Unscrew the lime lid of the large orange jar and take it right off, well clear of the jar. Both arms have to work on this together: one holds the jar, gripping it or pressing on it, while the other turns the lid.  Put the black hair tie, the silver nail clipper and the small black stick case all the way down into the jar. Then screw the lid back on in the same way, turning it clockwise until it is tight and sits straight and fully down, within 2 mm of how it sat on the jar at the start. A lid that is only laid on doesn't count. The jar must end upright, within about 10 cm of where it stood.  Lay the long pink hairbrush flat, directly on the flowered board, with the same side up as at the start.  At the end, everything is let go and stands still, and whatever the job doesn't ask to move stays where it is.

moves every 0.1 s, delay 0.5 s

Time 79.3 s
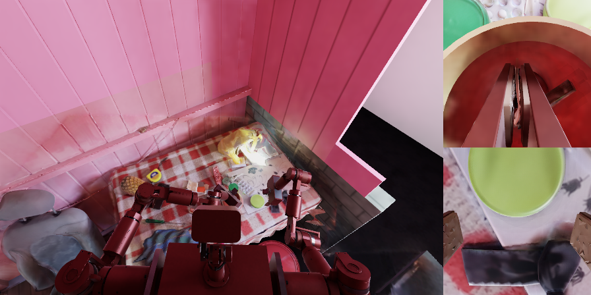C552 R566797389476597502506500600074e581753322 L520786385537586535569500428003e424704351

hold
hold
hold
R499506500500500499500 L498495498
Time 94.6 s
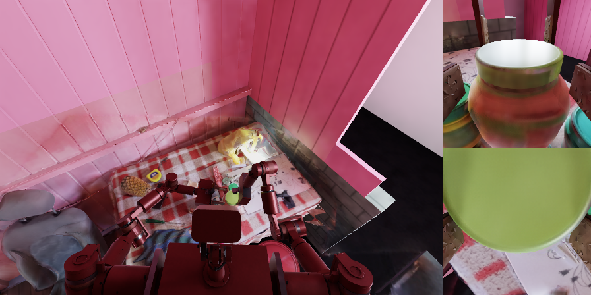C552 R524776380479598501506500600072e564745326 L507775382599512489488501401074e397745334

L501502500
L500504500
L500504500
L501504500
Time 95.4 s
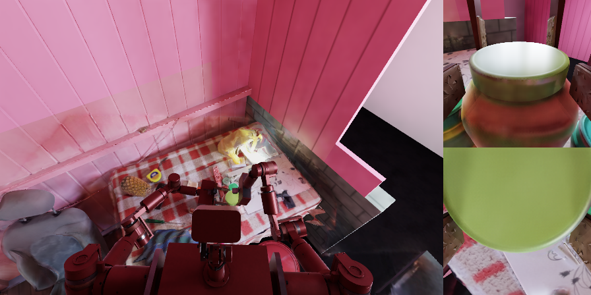C552 R524777380479598502506500600072e564745325 L510777382599511489488501401074e400745334

L500502500
L500502500
L500503500
L500503500
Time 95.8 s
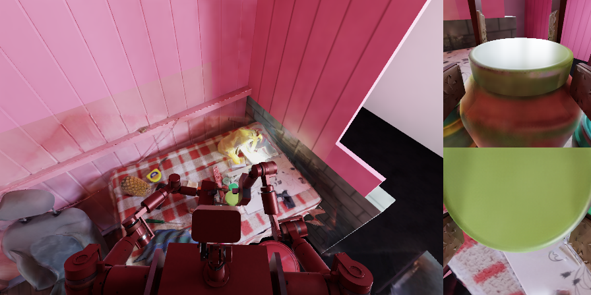C552 R524778380479598501506500600072e565746326 L510778382599511489488501401074e401746334

L500502500
L500502500
L500503500
L500503500
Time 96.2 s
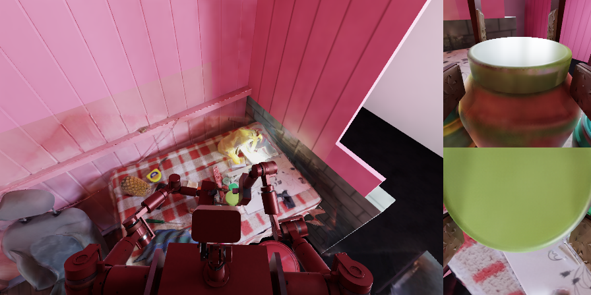C552 R524778380479598501506500600072e565746326 L510778382599510489488501401074e402746334

L500503501
L500503500
L500502500501500500492
L500502500501500500492
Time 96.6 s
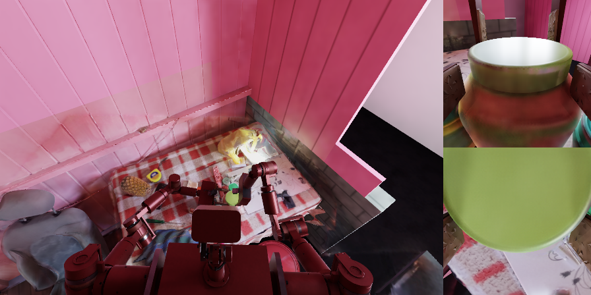C552 R524778380479598501506500600072e566746326 L510778382599510489489500401074e403746334

L500502501501500501494
L500502501501500501494
L500502501501499501495
L499502500501499500505
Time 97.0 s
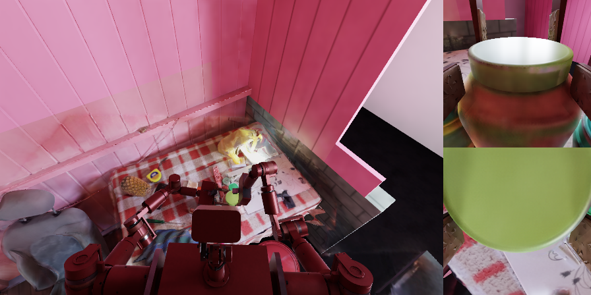C552 R524778380479598501506500600072e566746326 L510778382599509489489500401073e403746334

L499502500
L500502500
L500502500
L500502500
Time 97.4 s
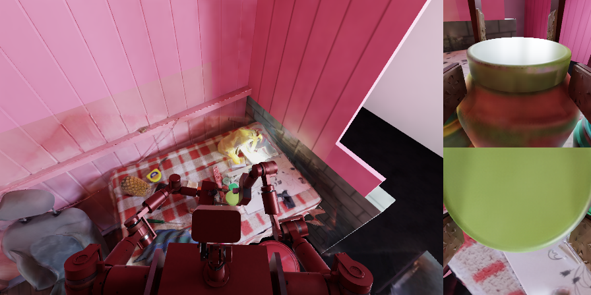C552 R525778381479598502507500600072e566746326 L511778382599509489489500401071e403746334

hold
L499502500
hold
hold
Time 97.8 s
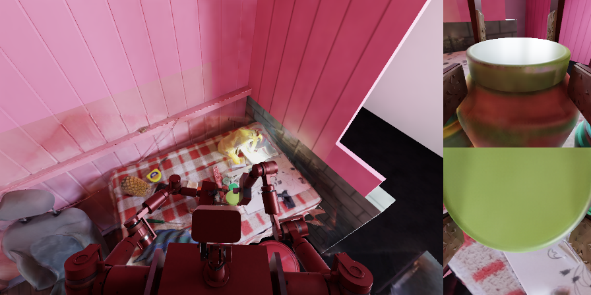C552 R525778381479598502507500600072e566746326 L510778382599509489489500401070e403746334

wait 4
R500500498500507500490 L500503500
R499500496500515500490 L500504500
R499501495500517500490 L500504500
R499501495500517500490 L500503500
R498501495500517500490 L499503500
R498500496500517500490 L499503500
R498500496500517500490e498504494 L500503500
R497501496500517500490e499504495 L500503500
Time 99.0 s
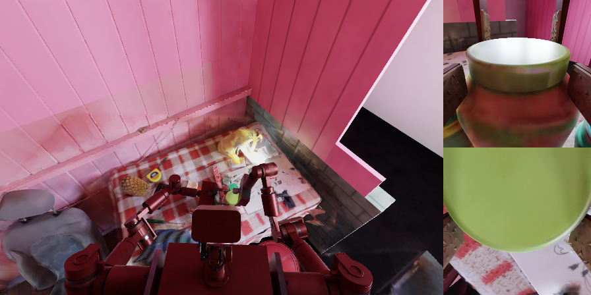C552 R525778380480598505524500597072e564747323 L510778382599508489489500401070e404746334

R497501496500516500490 L500503500
R497500496500517500490 L499503500
R497500497500517500490 L499503500
R496500497500517500490 L500503500
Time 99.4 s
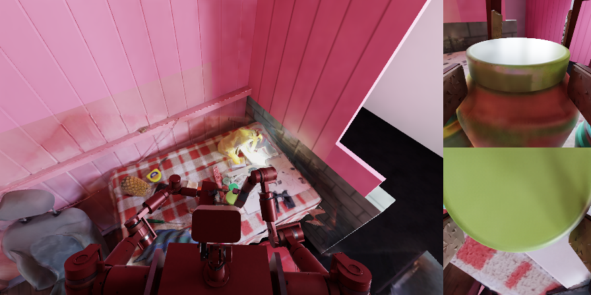C552 R524778378482598510549500587071e561750319 L510778382599508489489500401070e404746334

R496500497500517500490e500502498 L500503500
R496500497500516500490e502502499 L499503500
R498500499501508500490 L499503500
L499503500
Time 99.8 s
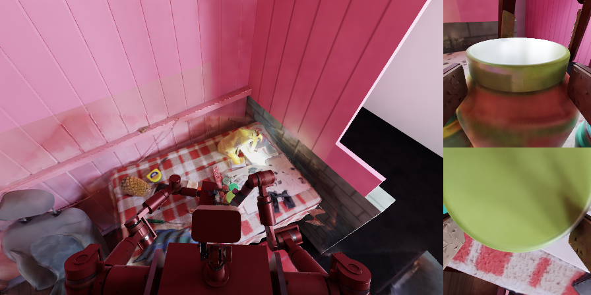C552 R523778376486598514570499572071e559751317 L511778382599508489489500401070e404746334

R500500500500500500514 L500503500
L500503500
L500503500
L499503500
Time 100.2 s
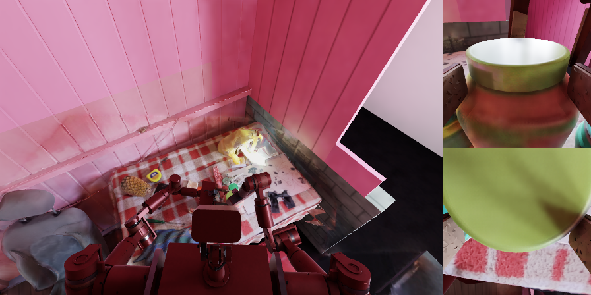C552 R522778375489598517583500555071e558751315 L511778382599508489489500401070e404746334

L499503500
L500503500
R501500499 L500503499
R502500498 L499503500
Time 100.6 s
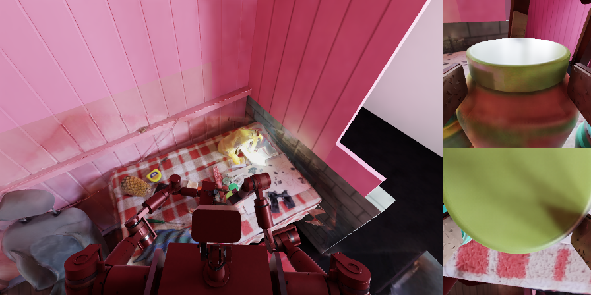C552 R522778375489598517583500555074e558752315 L511778382599508489489500401070e404746334

R504500494 L499503500
R506501491e512507500 L500503500
R507501490e514507502 L500503500
R507500498500492500500 L499503500
R505499505500484500500 L499503499
R504499504500490500500 L499503500
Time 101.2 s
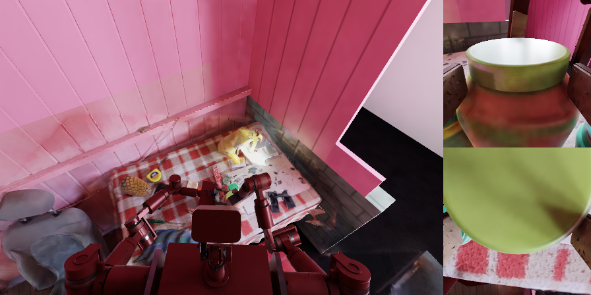C552 R522778374489598518583500555074e559752315 L511778382599508489489500401070e404746334

R504500504500490500500 L500503500
R505500505500484500500 L500503499
R504500504500490500500 L499503499
R503500503500491500500 L499503500
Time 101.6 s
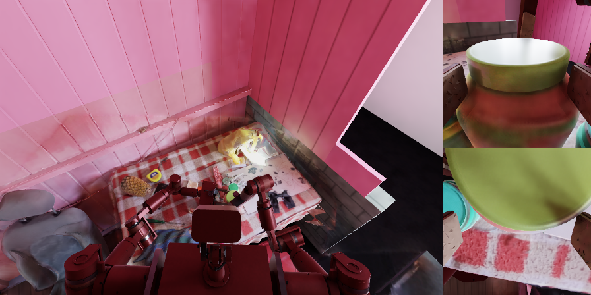C552 R524778372486598516575500566074e563754316 L511778382599508489489501401070e404746334

R503500504500487500500 L500503500
R503500504500489500500 L500503499
R503500504500490500500 L499503500
R503500504500490500500 L499503500
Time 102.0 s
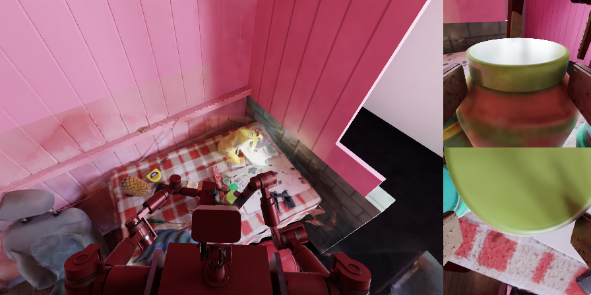C552 R526778374484598513564500577074e567753319 L511778382599508489489501401070e404746334

R503500504500491500500 L500503499
R502500503500492500500 L500503499
R501500503500492500500 L499503500
R501500503500493500500 L499503500
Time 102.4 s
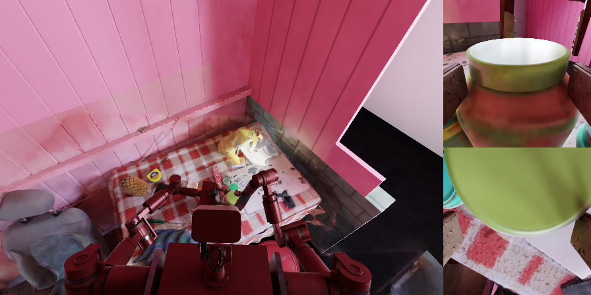C552 R526778375482598510549500587074e570752322 L511778382599508489489501401070e404746334

R502500503500494500500 L500503499
R502500502500494499500 L500503499
R501500502500494499500 L499503500
R501499502500495500500 L499502500
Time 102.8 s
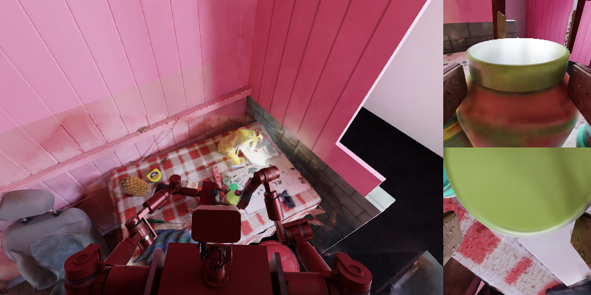C552 R527778377480598507537500593074e572751324 L511778382599508489489501401070e404746334

L499503500
R501500502500497500500e495499499 L499503500
R501501502500495500500e495498499 L500503499
R500500502500495500500 L500503499
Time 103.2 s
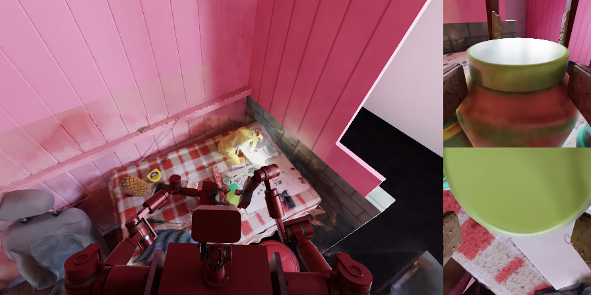C552 R527778377480598505528500596074e573749325 L511778382599508489489501401070e404746334

R500500502500494500500 L499503500
R501500502500494500500 L499503500
R501500502500495500500 L500503500
R501500502500496500500 L500502500
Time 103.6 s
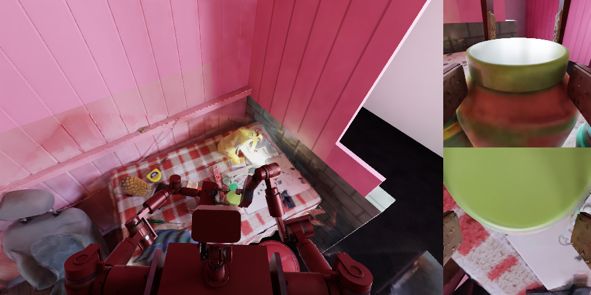C552 R528778379480598505522500598074e573749326 L511778382599508489489501401070e404746334

L499502500
L499503499
L499503499
L499503500
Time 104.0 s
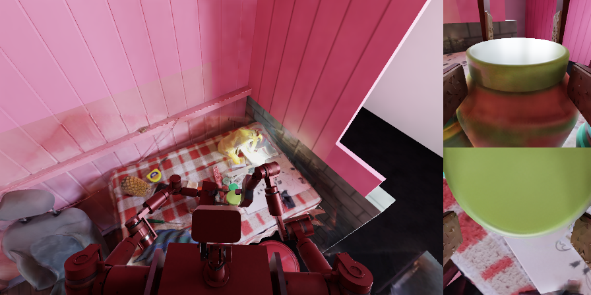C552 R528778379479598502513500599074e573748327 L511778382599508489489501401070e404746334

L500503500
L500503500
L499503500
L499503500
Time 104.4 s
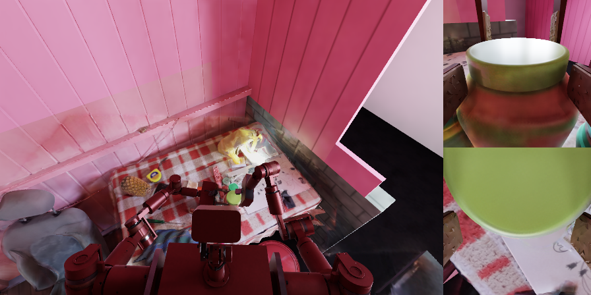C552 R528778379479598502511500599074e573747327 L511778382599508489489501401070e404746334

L500502499
L500502499
L499503500
L499503500
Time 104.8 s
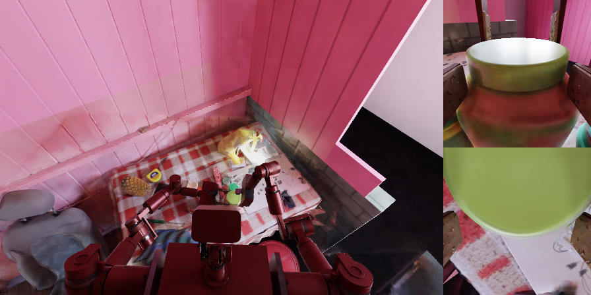C552 R528778379479598502511500599074e573747327 L511778382599508489489501401070e404746334

L499503500
R497500501 L500503499
R494499502 L500503499
R493499502 L499503500
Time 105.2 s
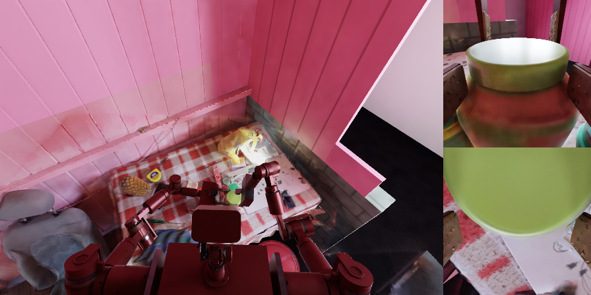C552 R528778379479598502511500599074e573747327 L511778382599508489489501401070e404746334

R494500502 L499502500
R497500502 L499503500
L499503500
L500503499
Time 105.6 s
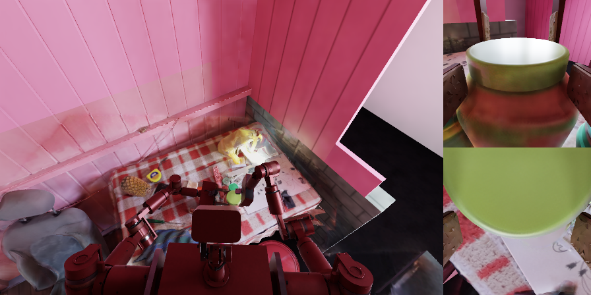C552 R527778380479598502511500599074e573747328 L511778382599508489489501401070e404746334

R500500500500500500485 L500503500
R500500500500500500485 L499503500
R500500500500500500488 L499503499
R500500500500500500488 L500503499
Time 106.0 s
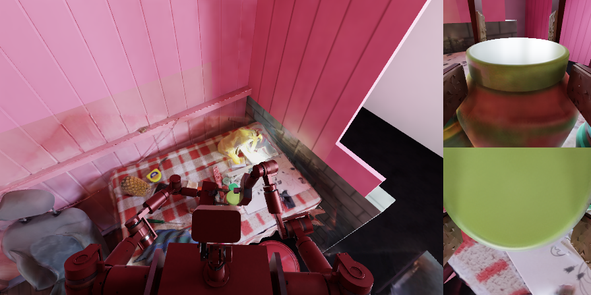C552 R526778381479598502511500599074e572746328 L511778382599508489489501401070e404746334

R500500500500500500488 L500502500
R499500498500508500490 L499503500
R499500496500516500490 L499503500
R499500496500519500490e488508487 L500503499
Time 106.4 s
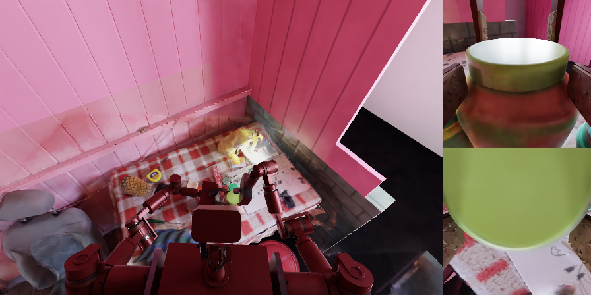C552 R526778380479598502511500599071e571746328 L511778382599508489489501401070e404746334

R499500496500518500490e488507487 L499503499
R499501497500511500490 L499503500
R499501498500510500490 L500503499
R499500498500513500490 L500502499
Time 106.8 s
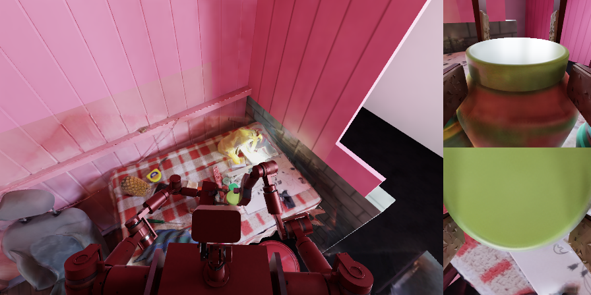C552 R526778380480598504523501597071e570747327 L511778382599508489489500401070e404746334

R499500498500512500490 L499503500
R498500498500511500490 L499503500
R498500498500511500490 L500502499
R498500498500510500490 L500503499
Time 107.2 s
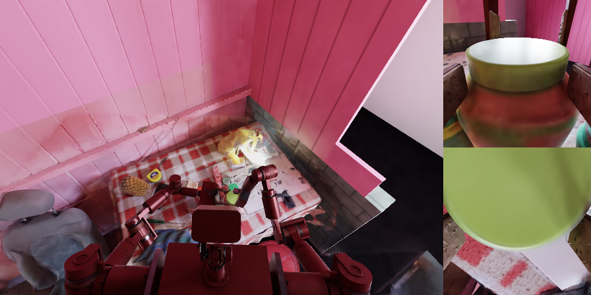C552 R525778378482598508542500591071e567749323 L511778382599508489489501401069e404746334

R499500499500509500490 L500503499
R499500499500509500490 L499503499
R498500499500510500490 L499503500
R498500499500511501490e502502499 L500503500
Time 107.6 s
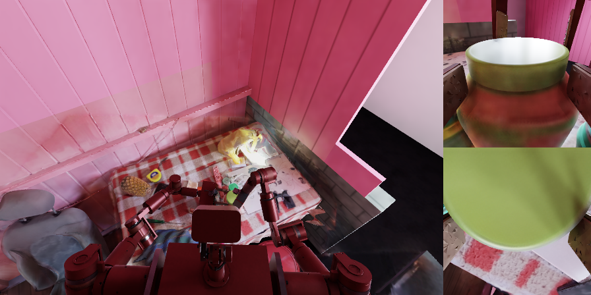C552 R525778377484598511556500583071e564750321 L511778382599508489489501401069e404746334

R498500499500511501490e503502500 L500503499
R499500500501506500490 L499505498
R499500499500505500490 L499502498
R498500499500509500490 L499502499
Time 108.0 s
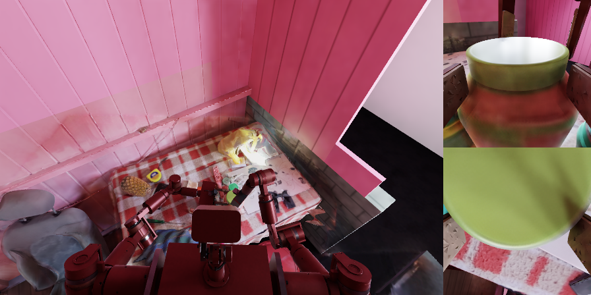C552 R524778377486598513566500575069e563751319 L510778382599508490489500401068e404746334

R498500498500510500490 L499502499
R498500499500510500490
R499500500500506500490e504500502 L500502499
Re506501504 L501502499
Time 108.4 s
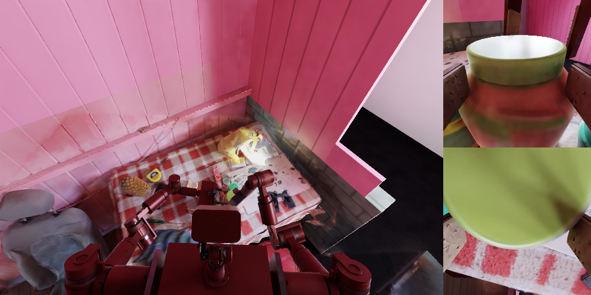C552 R524778376487598515574500567069e563751318 L510779383599509490490501401067e403746334

L500502499
hold
hold
hold
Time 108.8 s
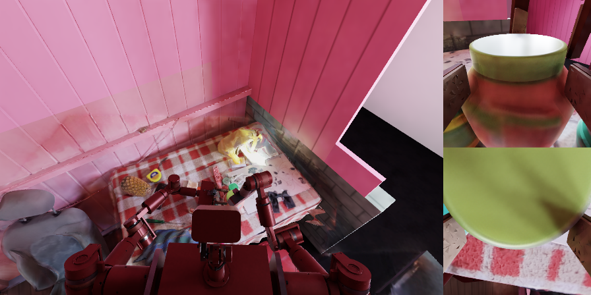C552 R523778376489598516581500558069e561752317 L509779383599509490490501400066e403746334

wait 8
R499500500500501500514
R499500500500501500506
hold
hold
hold
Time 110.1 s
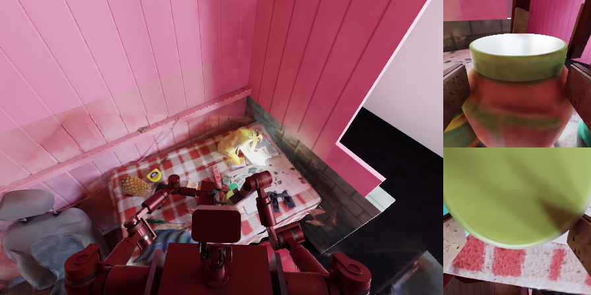C552 R523778376489598516581500558069e562752318 L509779383599509490490501400066e403746334

hold
R501500499
R502500498
R505500493
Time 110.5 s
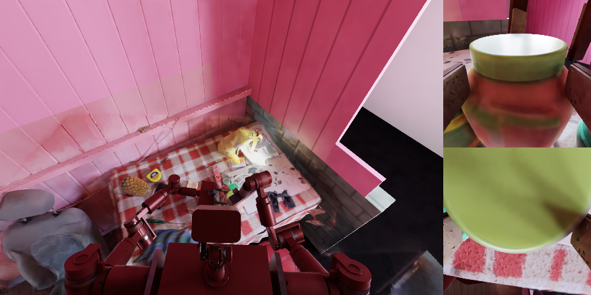C552 R523778376489598517582500557074e562752318 L510779383599509490490501401066e403746334

R508500490
R507501491
R503495495 L500497499500501501508
R501489498e505496509 L500492499500501501508
R500486500e505494511 L500490500
R501485501 L500490501
R500485500 L500490501
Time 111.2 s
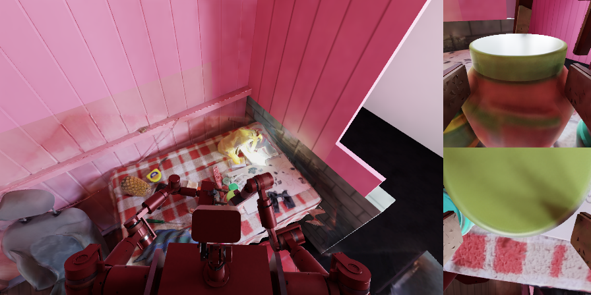C552 R525777373488598517582500557074e563753317 L510779383599509490490501401066e403746334

R500490500 L500492500
R499493501 L498495500
R499493502 L497497500
R499493502 L497497501
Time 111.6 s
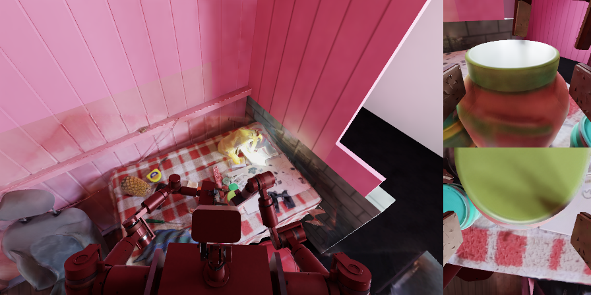C552 R525773373489598517582499557074e564751319 L510776381599510488488500401073e401746334

R499494502 L498497501
R499495501 L498497500
R499496501 L498498500
R499496501 L498498501
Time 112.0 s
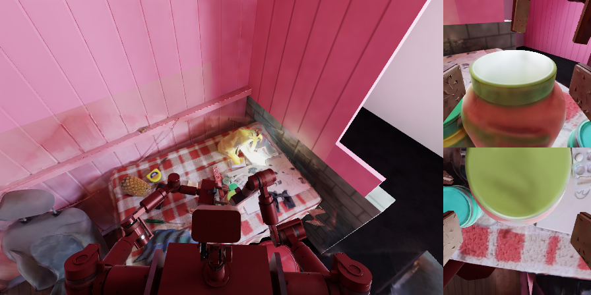C552 R525769373489598517582499557074e564749322 L510773381599510488488500401073e399746334

R499496501 L498498500
R499497501 L499498500
R500497501 L499499500
R500497501 L499499500
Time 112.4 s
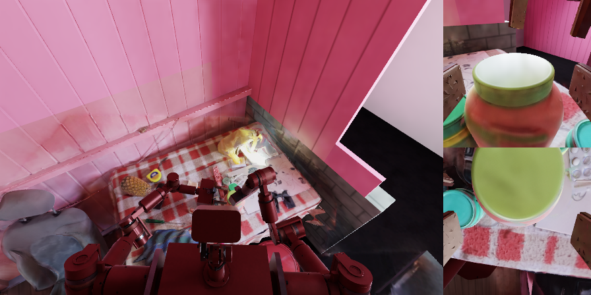C552 R525767374489598517582499557074e563747323 L509772381599510488488500401073e398746334

R500497501 L499499501
R499498501 L499499501
R499498501 L499498500
R500498500
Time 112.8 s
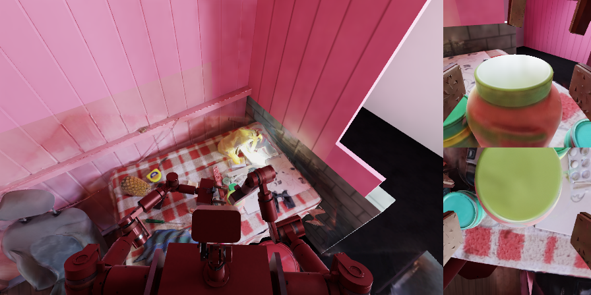C552 R524765374489598517582499557074e562746324 L508771381599510488488500401074e397745334

R500497500 L499499500
R500497501 L499499500
R500498501 L499499501
R499498500 L499499501
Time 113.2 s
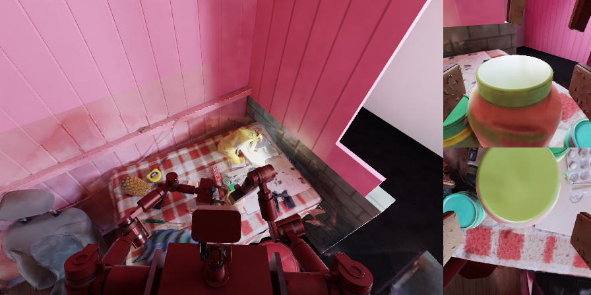C552 R524764375489598517582499557074e562746324 L508771382599510488488500401074e396745334

R499498500 L499499500
R500498501e504498504 L499499500
Re504499503
hold
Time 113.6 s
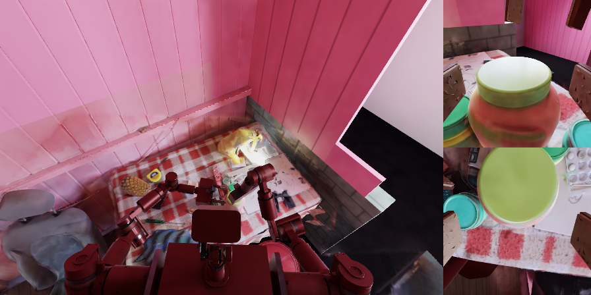C552 R524763375489598517582499557074e562745325 L508770382599510488488501401074e396745334

hold
hold
hold
L486497503e488499499
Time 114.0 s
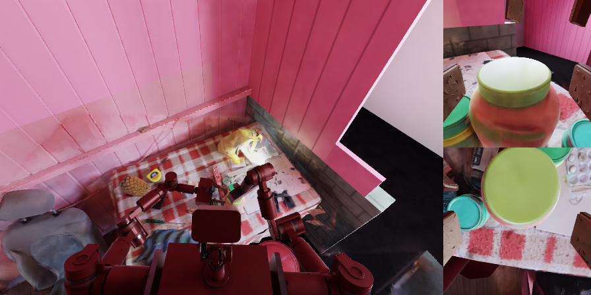C552 R523762375488598517582500557074e562744326 L507770382599510488488500401074e395745334

L451489509500500504500e464494498
L414482513501501510500e438487495
L395479511503500513500e428480490
L401480506503499514500e435479485
L433486502502498510500e457485487
L472494501501499504500e482493494
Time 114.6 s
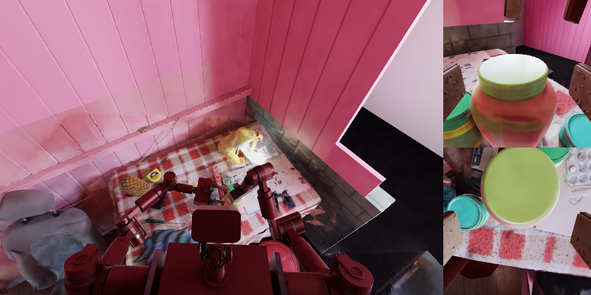C552 R523762375488598517582500557074e562744326 L499769383598513488488499401074e387743333

L495499500
hold
hold
hold
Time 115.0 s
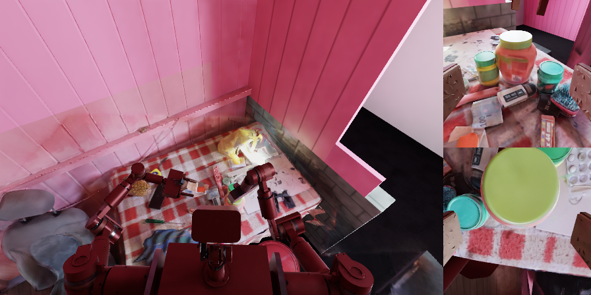C552 R523762375488598517582500557074e562744326 L460760388595530490489502401074e365737331

R499500502e500500499
R496502507501501502500e499500499
R491505515503502503500e499501499
R488508522504502503500e498500499
R485511528505502504500e497499499
R483513533506503505500e496499498
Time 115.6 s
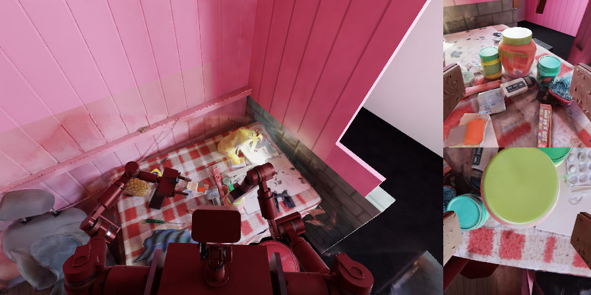C552 R523763375489598517582500557074e562744326 L459760387595531490489501401074e362736330

R482515536506504505500e496499498
R481517538507504505500e495498499
R480519539508503505500e495499498
R481520539508503505500e495499498
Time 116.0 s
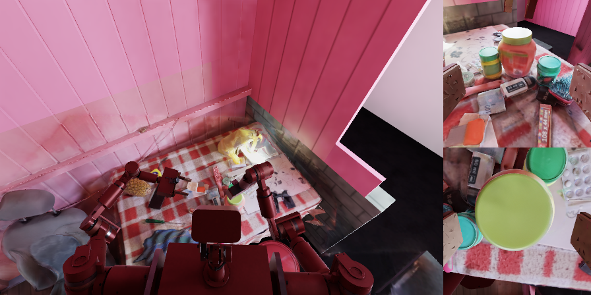C552 R519765385485596523584500555074e562744326 L459760387595531490489501401074e362736330

R482521537509504505500e495499498
R482521535509504505500e495499497
R483521532508503504500e494498498
R484520528508502504500e495498498
